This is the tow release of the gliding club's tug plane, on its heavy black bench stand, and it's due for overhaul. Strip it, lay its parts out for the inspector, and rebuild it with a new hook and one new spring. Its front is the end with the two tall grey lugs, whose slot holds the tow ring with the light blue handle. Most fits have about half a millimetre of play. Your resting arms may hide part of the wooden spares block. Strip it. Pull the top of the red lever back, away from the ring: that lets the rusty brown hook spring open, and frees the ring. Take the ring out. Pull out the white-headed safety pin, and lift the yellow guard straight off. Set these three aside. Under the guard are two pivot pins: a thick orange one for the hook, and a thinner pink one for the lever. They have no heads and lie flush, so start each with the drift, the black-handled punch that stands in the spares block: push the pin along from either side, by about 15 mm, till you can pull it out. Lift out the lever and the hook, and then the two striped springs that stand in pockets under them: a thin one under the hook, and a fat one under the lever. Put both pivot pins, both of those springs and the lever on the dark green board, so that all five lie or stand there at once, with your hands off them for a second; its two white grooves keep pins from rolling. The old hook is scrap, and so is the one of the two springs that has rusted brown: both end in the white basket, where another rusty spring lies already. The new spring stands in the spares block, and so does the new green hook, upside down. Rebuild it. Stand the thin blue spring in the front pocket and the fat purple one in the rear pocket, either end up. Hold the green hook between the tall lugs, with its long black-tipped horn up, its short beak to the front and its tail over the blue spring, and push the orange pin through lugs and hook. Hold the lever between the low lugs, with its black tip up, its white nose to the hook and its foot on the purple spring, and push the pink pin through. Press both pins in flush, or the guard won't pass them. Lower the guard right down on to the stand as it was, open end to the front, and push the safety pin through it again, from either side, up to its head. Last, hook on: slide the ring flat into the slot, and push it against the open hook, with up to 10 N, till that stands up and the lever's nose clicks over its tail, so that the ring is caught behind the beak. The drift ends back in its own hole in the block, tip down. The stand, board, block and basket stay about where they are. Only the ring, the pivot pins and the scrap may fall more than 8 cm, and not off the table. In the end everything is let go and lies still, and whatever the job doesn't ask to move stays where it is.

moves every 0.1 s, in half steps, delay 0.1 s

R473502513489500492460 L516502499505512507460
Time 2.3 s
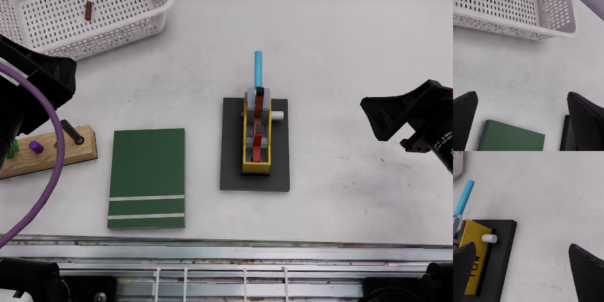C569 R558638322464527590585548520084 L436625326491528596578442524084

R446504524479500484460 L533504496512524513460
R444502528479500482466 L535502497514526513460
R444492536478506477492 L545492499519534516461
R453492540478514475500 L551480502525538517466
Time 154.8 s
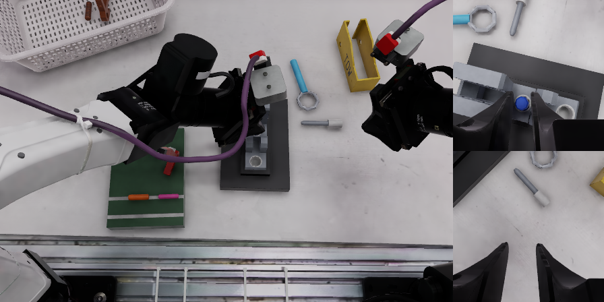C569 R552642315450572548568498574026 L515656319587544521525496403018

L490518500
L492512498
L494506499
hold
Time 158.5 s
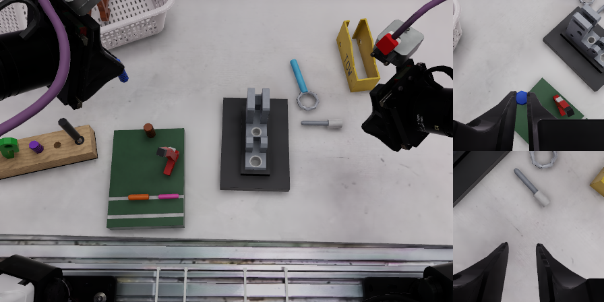C569 R552642315450572548568498574026 L464614320561546565574497433012

L469570502502488498500
L480560508509492498500
L485562511513494496490
L493538515513498496490
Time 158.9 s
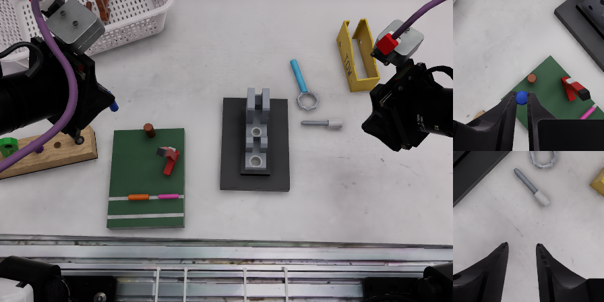C569 R552642315450572548568498574026 L458629318555550567579494439012

L495536515515498497504
L496538518517498497500
L493558513515498497500
L495542513513500496490
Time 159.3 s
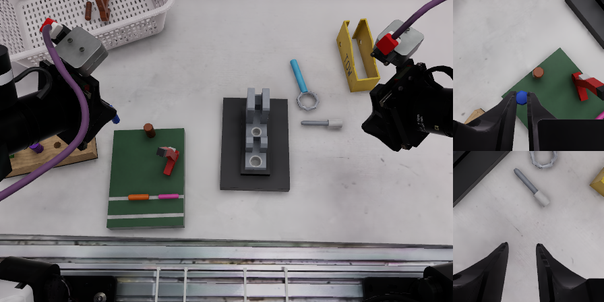C569 R552642315450572548568498574026 L456641318553550568581494442012

L496534518515500497490
L500526520517502497504
L501536516515502497500
L502532513513502498500
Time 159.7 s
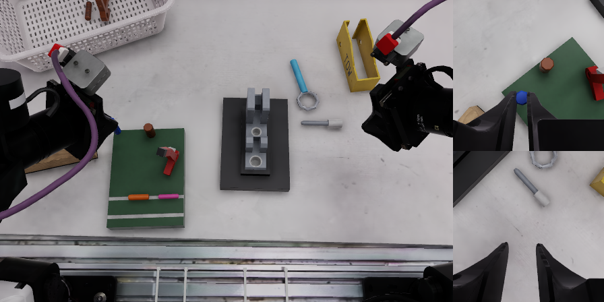C569 R552642315450572548568498574026 L454651318551550570583495444012

L505512515513504498490
L507506516511504498490
L507506516511504498504
L506514509509504498500
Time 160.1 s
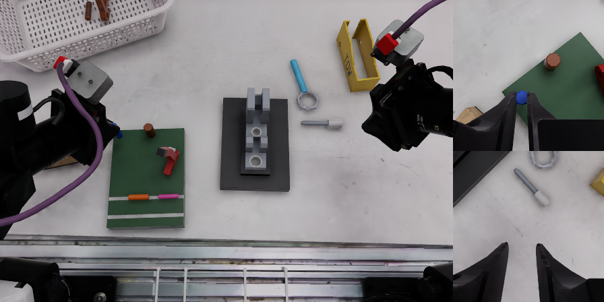C569 R552642315450572548568498574026 L453656319550548572583496445012

L507514507507504497500
L507510507509504498490
L506506509509504498490
L507508507507506497504
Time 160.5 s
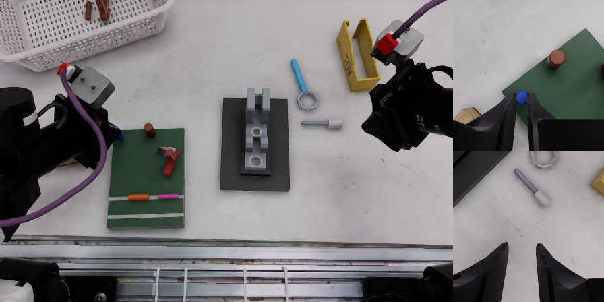C569 R552642315450572548568498574026 L453659319550548572584496445012

L507506507507506497500
L509500508507506497500
L511496506506506499490
L511492506506506499490
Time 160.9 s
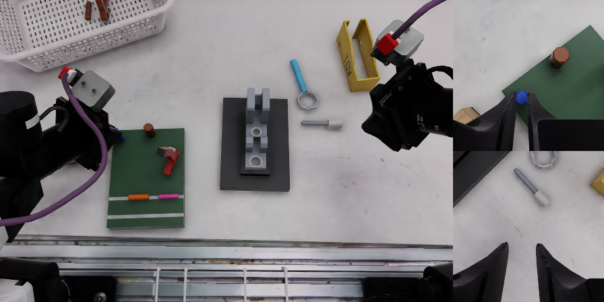C569 R552642315450572548568498574026 L452661319550548572584496445012

L509492504506506499504
L509494504506506499500
L509494504506506499500
L509494504504506499490
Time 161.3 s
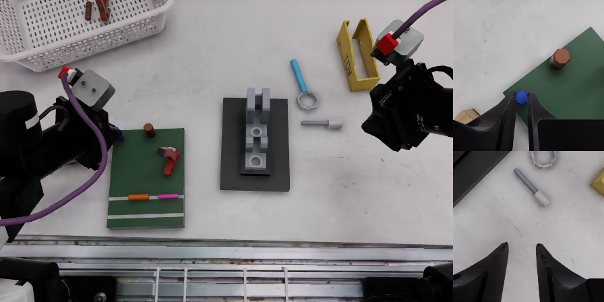C569 R552642315450572548568498574026 L452661320550547573584496445012

L508498502
L506500499500502498504
L504498499
hold
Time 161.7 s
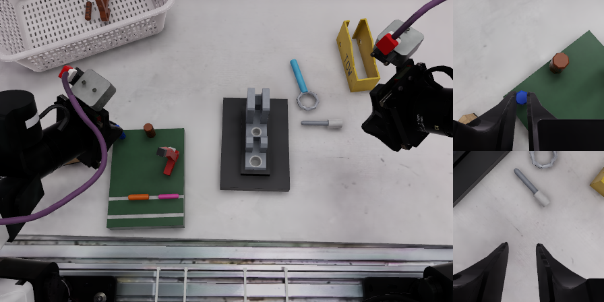C569 R552642315450572548568498574026 L453660320551545573583497444012

L502500498500500500490
hold
L500500498500500500504
hold
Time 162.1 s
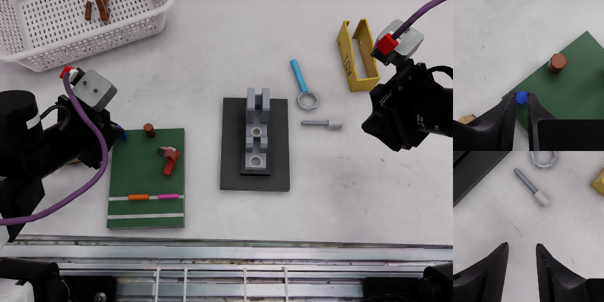C569 R552642315450572548568498574026 L453660320552545573582497443012

hold
L498504500500500500490
L498508500
L498508502502500498504
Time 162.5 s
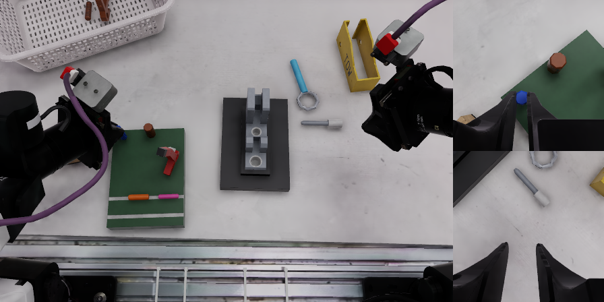C569 R552642315450572548568498574026 L453661320552546572582497443012

L500504502
L499500504
L499498504500500500490
L497500504500500500521
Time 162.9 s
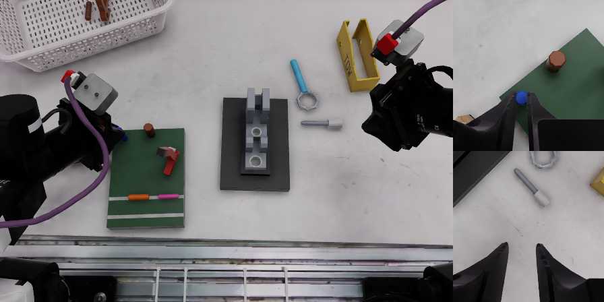C569 R552642315450572548568498574026 L453662319552545573582497443012

L498500502500500500522
L500500502500500500519
hold
hold
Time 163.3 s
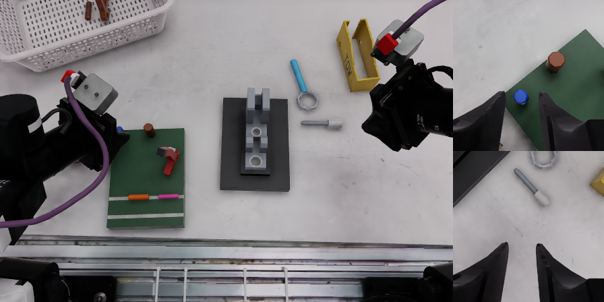C569 R552642315450572548568498574026 L454662320552544573582497443033

hold
hold
L495472493500502502500
L491446486497504504500
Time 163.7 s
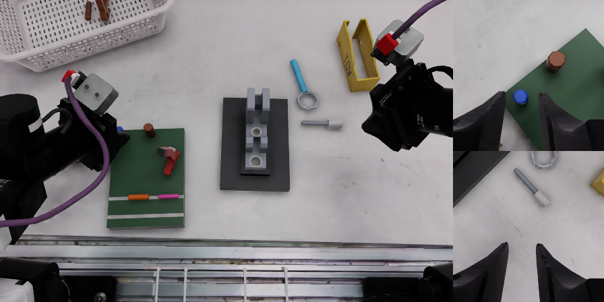C569 R552642315450572548568498574026 L454662319552545572582497443033

L493426484494514509506
L501416486493522513506
L514446482484536519505
L524480474475544524500
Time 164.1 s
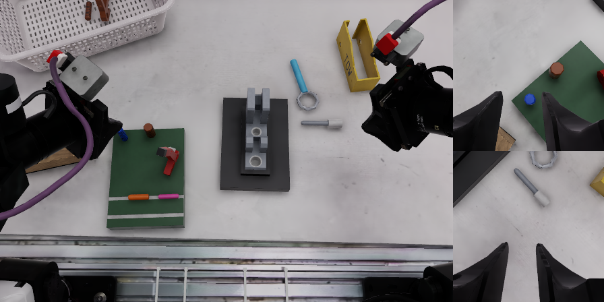C569 R552642315450572548568498574026 L453649321555545571579501438038

L528506473470548529500
L530512473472550529500
L530510473476552530500
L527508475478552528500
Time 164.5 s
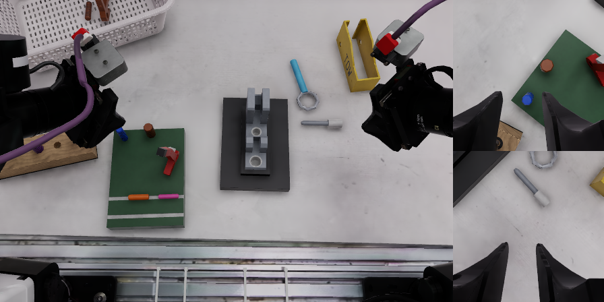C569 R552642315450572548568498574026 L456648321561559553565503424039

L527510475478554528500
L525510474478554528500
L524514474478552528500
L522516474478548528500
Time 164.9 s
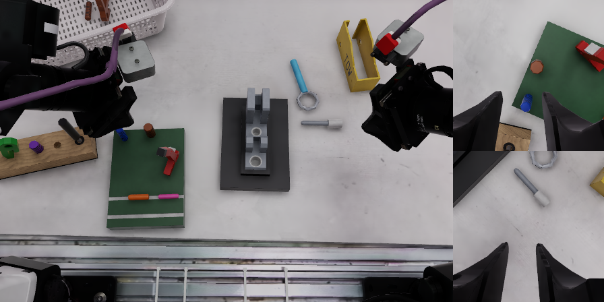C569 R552642315450572548568498574026 L460649321563571533544503410039

L514520472483536523500
L503522474486526518500
L495520475489516514500
L496516481491512513500
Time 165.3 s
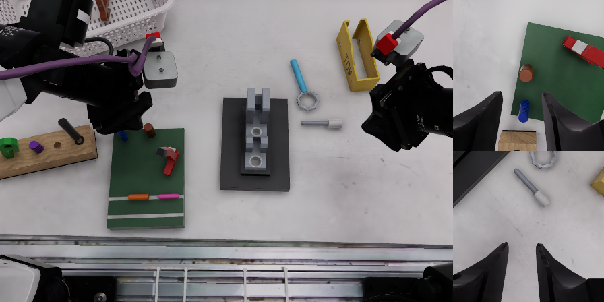C569 R552642315450572548568498574026 L463652320561577517527500404039

L499516485494510511500
L501516486494510511500
L498510487494508509500
L498508487494506509500
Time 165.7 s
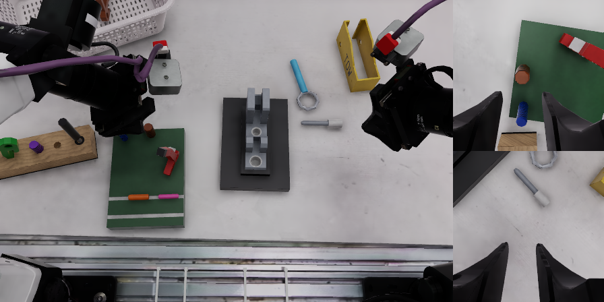C569 R552642315450572548568498574026 L464655319560579513523499403039

L496502489495504507500
L496500489496502507500
L496498489497502505500
L496498489497502505500
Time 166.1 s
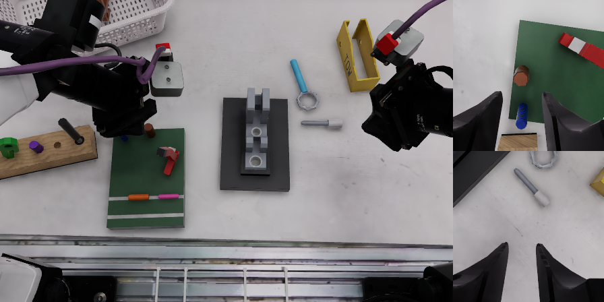C569 R552642315450572548568498574026 L464656319560579512522498402039

L496498489497502505500
L496496491
L497496495
L498498498
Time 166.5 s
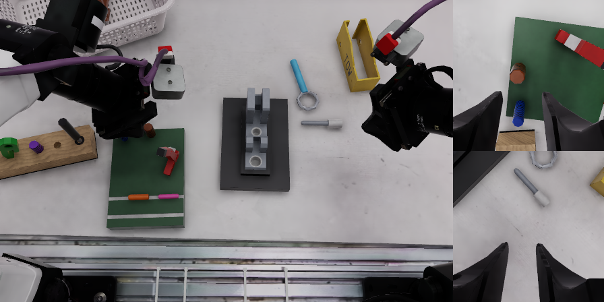C569 R552642315450572548568498574026 L463656318558581511521498402039

hold
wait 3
L507514507
L510528512
L511532515
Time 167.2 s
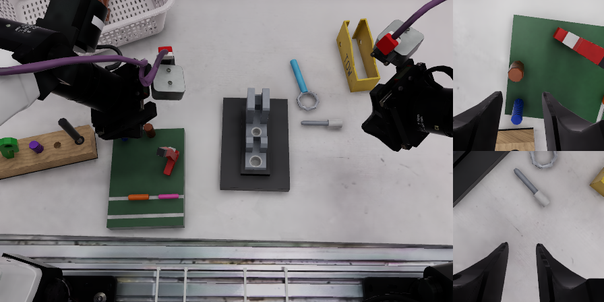C569 R552642315450572548568498574026 L463656318557581510521498402039

L509540514
L507542507
L505544503
L502538500
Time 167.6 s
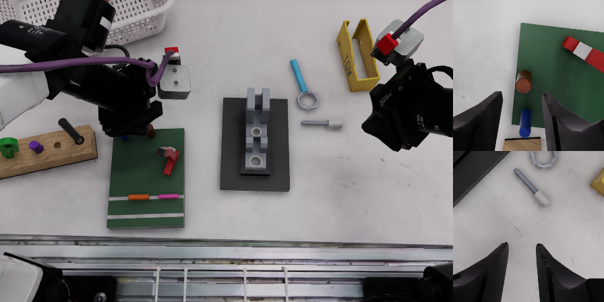C569 R552642315450572548568498574026 L465659320558581511520499402039

L502536500
L502534498
L503538496
L503540495496496499500
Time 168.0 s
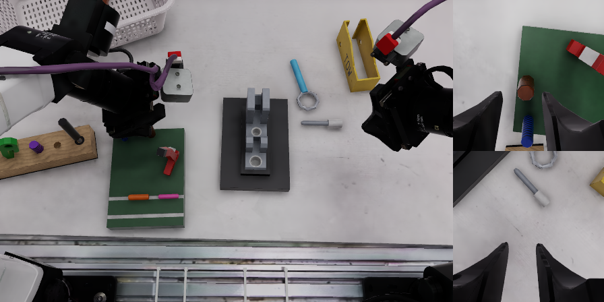C569 R552642315450572548568498574026 L466661321558581511519500402039

L501534496494496499500
L501528496496496499500
L499522496496496499500
L499518496496496499500
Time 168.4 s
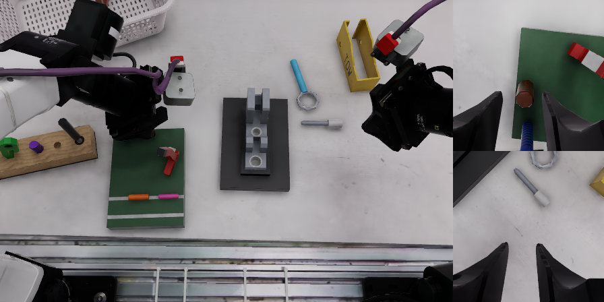C569 R552642315450572548568498574026 L466664321558581511519500402039

L499520494494496501500
L498520491494496501500
L498518491494496501500
L499512494
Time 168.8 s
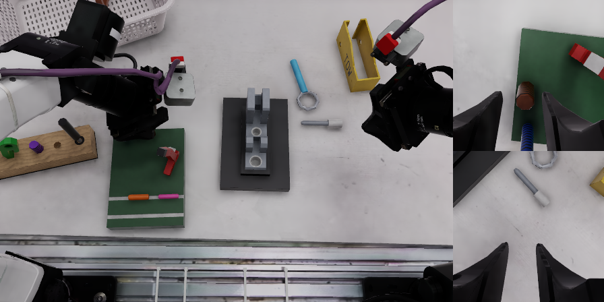C569 R552642315450572548568498574026 L466665321558581511520498402039

hold
hold
hold
hold
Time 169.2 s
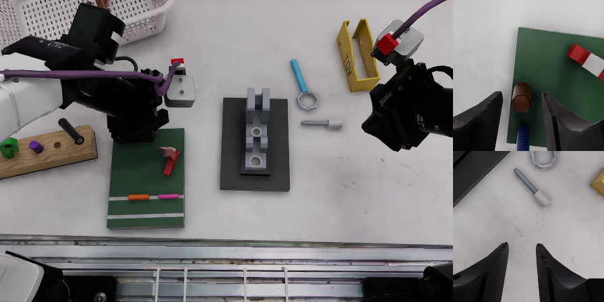C569 R552642315450572548568498574026 L466666320558581510521497402039

hold
L500500500500500500471
L500500500500500500471
L500500500500500500480
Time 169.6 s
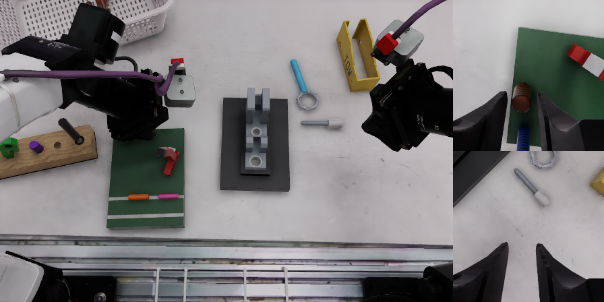C569 R552642315450572548568498574026 L466666320558581510521497402023

L500500500500500500495
L500500500500500500495
L500500500500500500495
R469498500502488502508 L500500500500500500504
R439496500501478504508
R414492503503470507506
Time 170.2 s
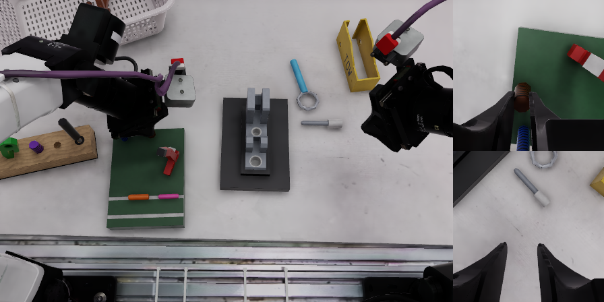C569 R551643314449572547567498574031 L466666320558581510521497402015

R423488507505474507500
R422474515508476510500
R415468518509474514500
R397468516507468514500
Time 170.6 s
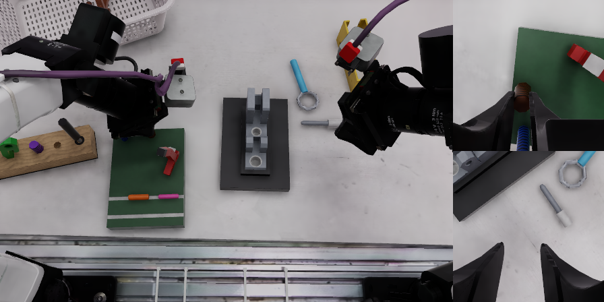C569 R541644314443572539556499583034 L466666320558581510521497402015

R418474512506476513500
R418476510506476513500 L497484505502498500500
R415474509507474514500 L494468509502496500500
R396472510507468516500 L493452515502492498500
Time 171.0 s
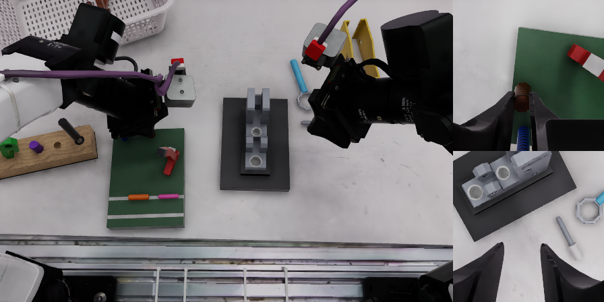C569 R529643315436570531544501590034 L466666320558581510522497402015

R416474510506474513500 L493452515502494498500
R417478508506474513500 L492440529502488498500
R413478507507472514500 L487432534502484498500
R395478506507464516500 L483422546502478498500
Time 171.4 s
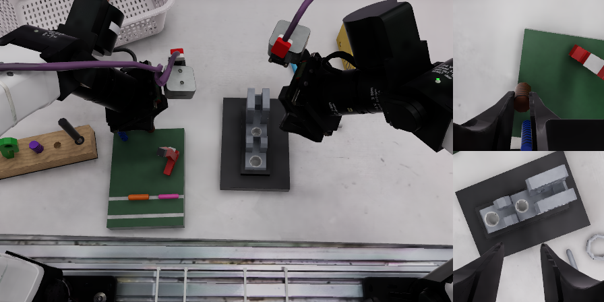C569 R518643316430568523533502594034 L466661322558581512524497403015

R415480506507470514500 L483442535502482498500
R417482506507470514500 L478446536498478500500
R413482505509468514500 L476446540496474501500
R395482504509462514500 L472430558498468500500
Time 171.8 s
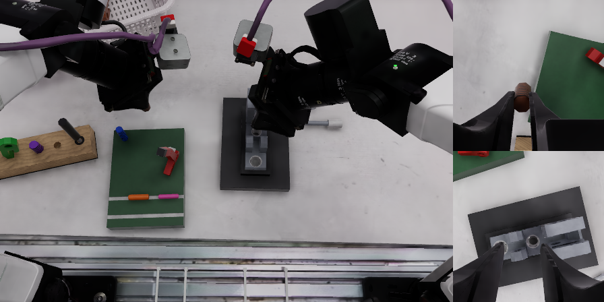C569 R507643317426565514521504598034 L465653328557580518532499405015

R416484502509468514500 L477442546500476500500
R418488500507468514500 L473446542500474500500
R416488500507468514500 L471448541498472500500
R396486502509462516500 L468436557498466500500
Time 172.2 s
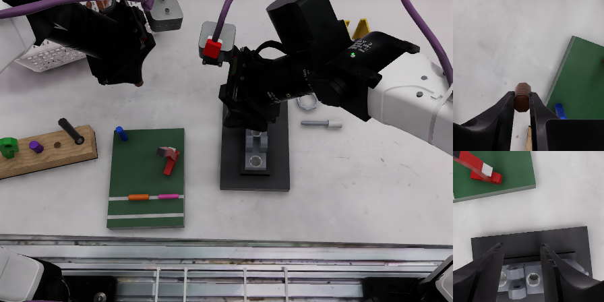C569 R496644318422563504508503600034 L463645336555580525543499410015

R417490496507468514500 L473446546500472498500
R420494492506468511500 L471450545500472498500
R418492494506466513500 L467456540498470500500
R401492497507462514500 L462446558500466500500
